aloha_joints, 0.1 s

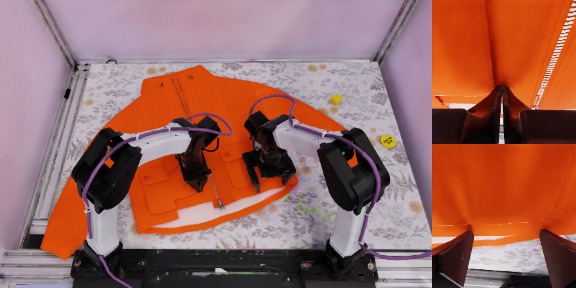R joints 33 107 66 -50 0 15, 238 -142 28, 0 0 -100, 29 -96 0, 79. L joints -40 111 71 -51 1 -58, 226 74 28, -1 -1 -100, 31 -95 1, 0. Camera -173 0 971, 50 2 -86, 1 -100 -2
[-0.705, 1.934, 1.239, -0.890, 0.013, -1.014, 0.00, 0.571, 1.866, 1.159, -0.872, -0.003, 0.270, 0.92]

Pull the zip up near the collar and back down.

[-0.677, 1.965, 1.235, -0.870, 0.005, -0.950, 0.00, 0.571, 1.908, 1.132, -0.820, -0.010, 0.243, 0.93]
